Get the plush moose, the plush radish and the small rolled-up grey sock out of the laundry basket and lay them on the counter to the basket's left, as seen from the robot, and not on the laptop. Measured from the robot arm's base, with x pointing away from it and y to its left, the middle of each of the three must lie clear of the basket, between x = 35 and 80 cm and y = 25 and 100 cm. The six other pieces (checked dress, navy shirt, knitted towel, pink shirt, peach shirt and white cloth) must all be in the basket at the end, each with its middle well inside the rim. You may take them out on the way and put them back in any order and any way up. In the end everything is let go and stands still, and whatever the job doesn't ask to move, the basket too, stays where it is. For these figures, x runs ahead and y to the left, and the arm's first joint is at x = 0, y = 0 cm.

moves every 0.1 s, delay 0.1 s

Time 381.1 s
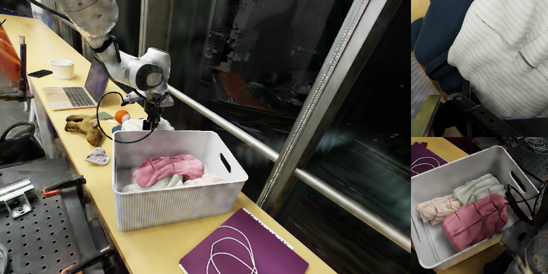C529 R467619441500600499509501600079e416492352

R500500504
R500498504
R499498503
R499498503
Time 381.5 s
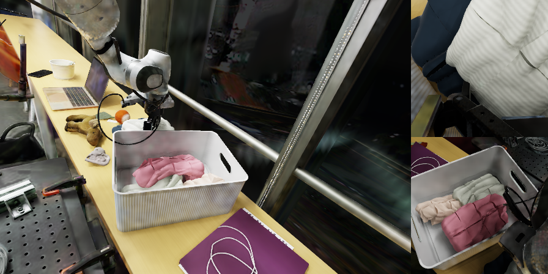C529 R467620441500600500509500600079e417493352

R499499502
hold
hold
R500501498
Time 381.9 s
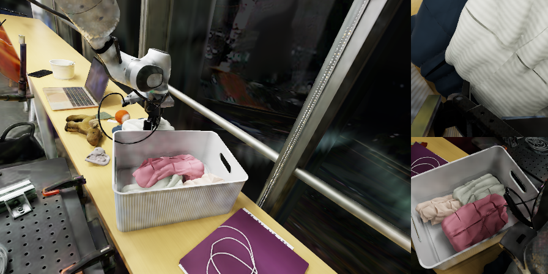C529 R467619442500600501509499600079e417493352

R499502497
R499502497
R500501497
R500500497
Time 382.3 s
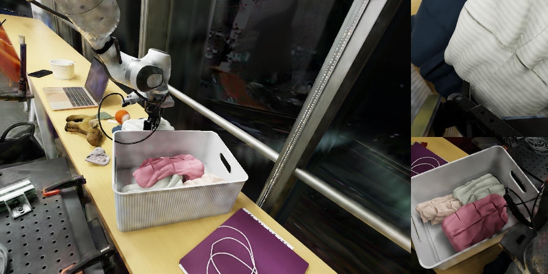C529 R467620442500600500509500600079e417493352

R500499498
R500499498
R500499498
R500499498499500500460
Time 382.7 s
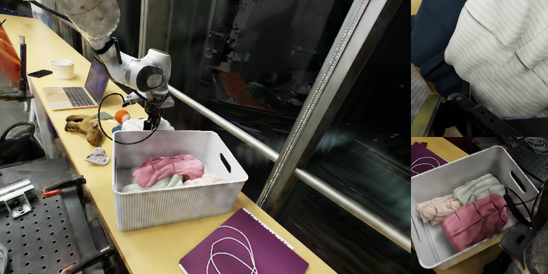C529 R467620442500600500509500600079e417493352

R500499498499500500460
R500499498499500500460
R499499498499500500460
R499499498499500500460
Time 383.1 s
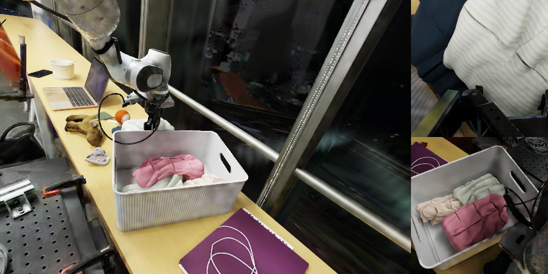C529 R467620442500600500509500600048e417493352

R499499498499500500460
R499499498499500500460
R499499499500500500460
R499499499500500500460
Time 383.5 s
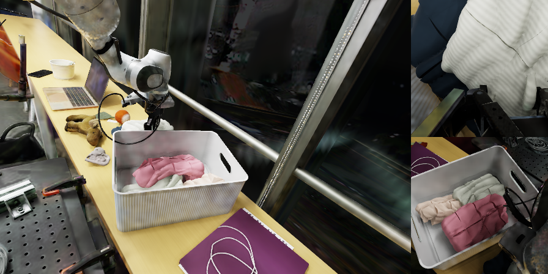C529 R467620442500600500509500600046e417493352

hold
hold
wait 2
R499490500
R499480500
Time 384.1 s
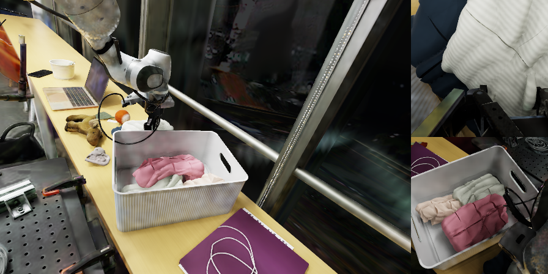C529 R467620442500600500509500600046e416493352

R499469499
R499462499
R499448499500501500490
R498437498
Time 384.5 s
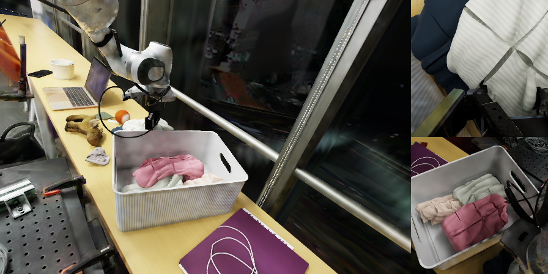C529 R467611442500600500509500600046e415489350

R497426497500504500490
R497419498500505500490
R497441498500505500490
R498466499500504500490
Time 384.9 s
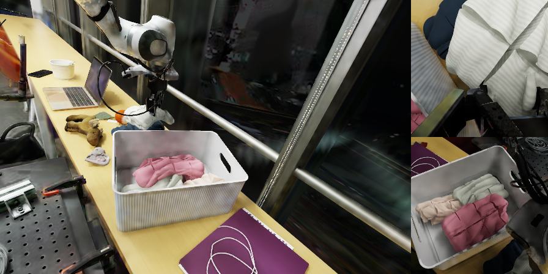C529 R467589442500600499511501599046e412481345

R499489500500503500490
R500503501
R500506501
R500505502
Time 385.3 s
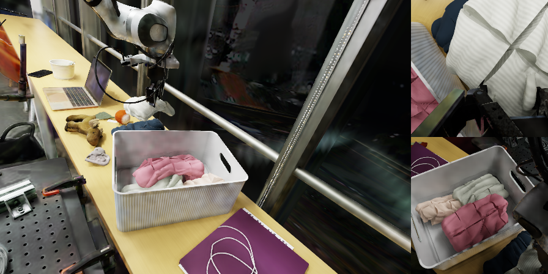C529 R466585441500600499512501599046e411478343

R501504503
R501502504
R502501504
R502500504
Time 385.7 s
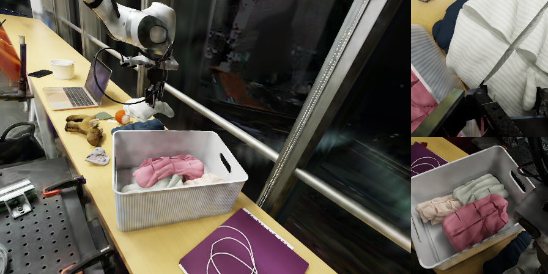C529 R466586441499600498513502599046e411478343

R502500504
R502500504
R502500504
R502500503
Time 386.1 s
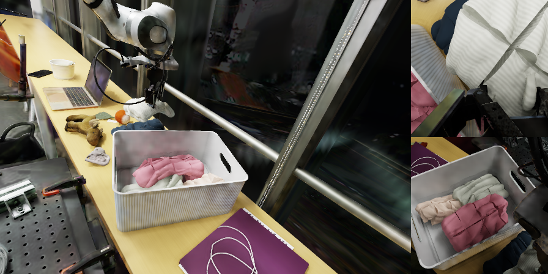C529 R466586441500600499513501599046e411479344

R501500502
hold
hold
hold
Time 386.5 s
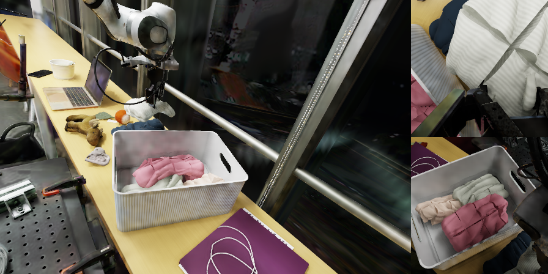C529 R467586442500600499513501599046e411478343

hold
R501477494500502500490
R503453488500504500490
R507443468500506500490
R508439447499507501490
R507455435499507502490
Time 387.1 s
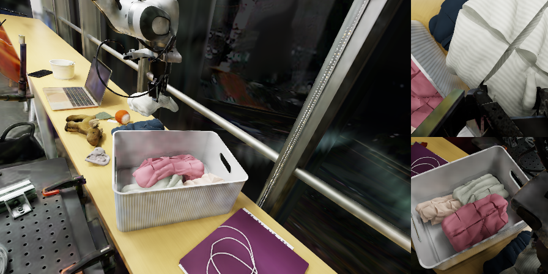C529 R471575440502600501518498598046e409475340

R504473429498506502490
R501488429498504502490
R496497443498502502490
R497499447499501502490
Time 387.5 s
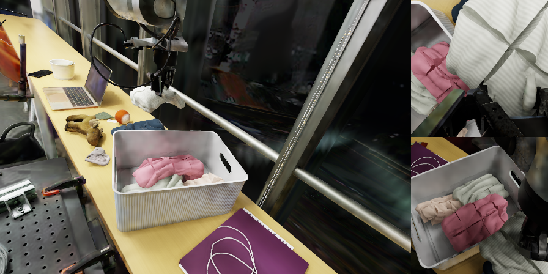C529 R475568423501600500526500597046e407467330

R499499448500500501490
R501498444501500501490
R500497452
R500496451501500501490
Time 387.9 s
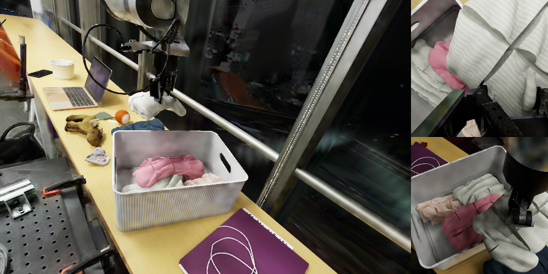C529 R478569411500600499529501596046e405463324

R500495449501500501490
R501496446501500500490
R499496454
R499498452501500500490
